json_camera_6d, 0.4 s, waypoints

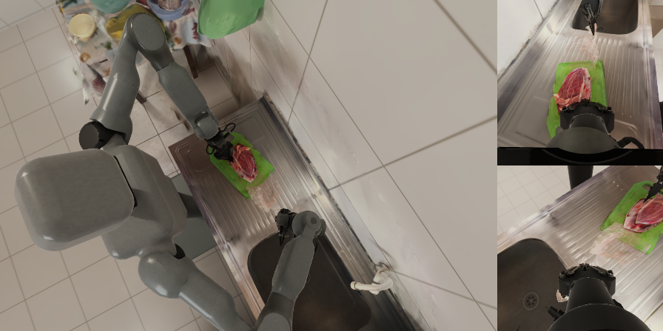R 119 237 1185, -25 14 96, 13 -98 17, 2. L -74 -18 1233, 33 46 82, -71 70 -11, 0. Camera 1365, -1 -18 -98
{"right": {"position": [0.119, 0.237, 1.185], "rotation": [-0.958, -0.171, -0.229, 0.133, -0.976, 0.173], "gripper": 0.002}, "left": {"position": [-0.074, -0.018, 1.233], "rotation": [0.622, 0.546, -0.562, -0.708, 0.698, -0.106], "gripper": 0.000}}

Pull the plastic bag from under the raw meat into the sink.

{"right": {"position": [0.131, 0.261, 1.177], "rotation": [-0.955, -0.202, -0.215, 0.167, -0.971, 0.170], "gripper": 0.000}, "left": {"position": [-0.079, -0.018, 1.236], "rotation": [0.627, 0.550, -0.552, -0.709, 0.696, -0.113], "gripper": 0.000}}
